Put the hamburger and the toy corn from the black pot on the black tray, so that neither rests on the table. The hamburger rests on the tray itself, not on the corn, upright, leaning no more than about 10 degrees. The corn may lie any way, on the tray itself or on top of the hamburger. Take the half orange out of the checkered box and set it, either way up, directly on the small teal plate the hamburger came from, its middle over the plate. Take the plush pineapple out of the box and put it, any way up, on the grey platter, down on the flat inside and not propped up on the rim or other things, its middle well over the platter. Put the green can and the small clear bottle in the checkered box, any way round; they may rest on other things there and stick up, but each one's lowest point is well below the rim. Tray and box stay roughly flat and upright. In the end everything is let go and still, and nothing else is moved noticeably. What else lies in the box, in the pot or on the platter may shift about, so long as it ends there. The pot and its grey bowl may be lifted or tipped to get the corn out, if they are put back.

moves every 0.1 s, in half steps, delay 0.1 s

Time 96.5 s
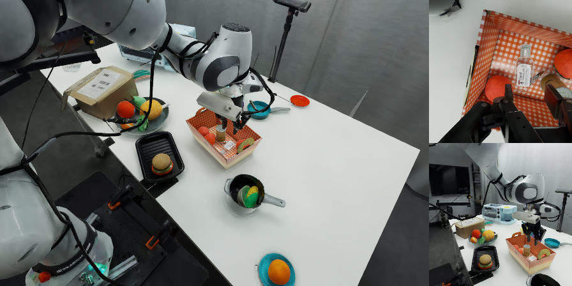C548 R514636388501600501420500560038e435513318

R531468390505496497500
R527494398505496497500
R517506428
R519516435505496497500
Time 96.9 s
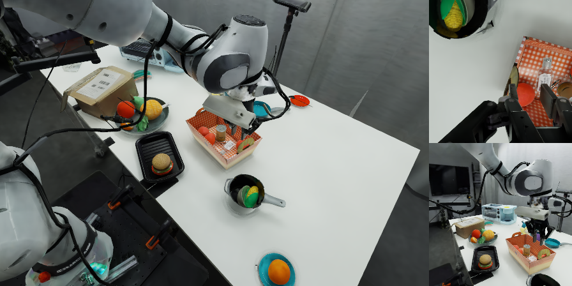C548 R520628372501600502419500559033e430509310

R526520434505494495500
R532526426505494495500
R529522437505496495500
R529526435506496493500
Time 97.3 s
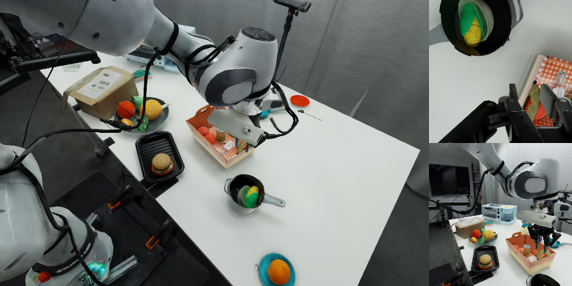C548 R523630361501600503418499558033e430509307

R532530434508496494500
R533536430508496494500
R530532440506496493500
R529532446504496493500
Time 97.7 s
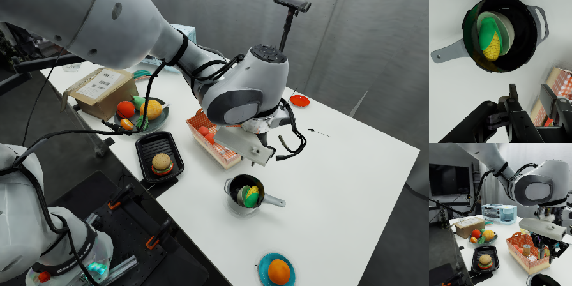C548 R526634351501600505418498557033e431509305

R528532458504496493500
R526532465504498493500
R527532470503498495500
R526530474503498495500
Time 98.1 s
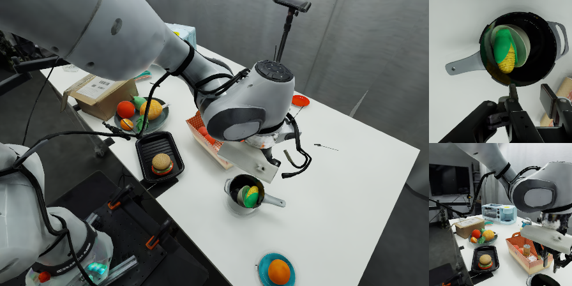C548 R528636343503600506417499556033e432509304

R524528479503498495500
R523526483502498494500
R521524483502498494500
R521524485502498494500
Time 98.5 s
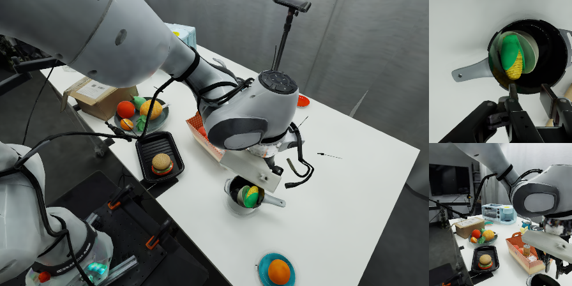C548 R530639340503600507417498556033e433509304

R521522483502498494500
R520520487502498494500
R519518491
R518516496
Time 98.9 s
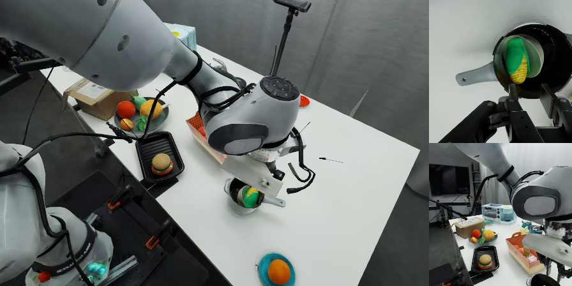C548 R530640338503600507417498556033e434510304

R517514498
R516514500
R516514500
R513514499
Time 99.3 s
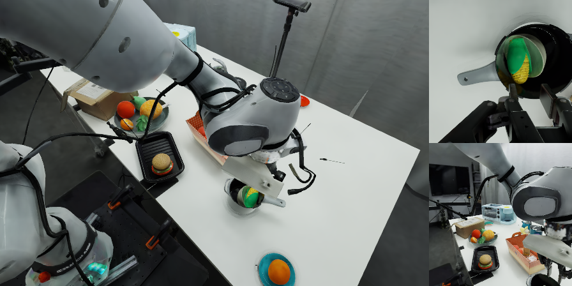C548 R531640338504600508417499555033e434510304

R509510498
R504506499
hold
R499496502
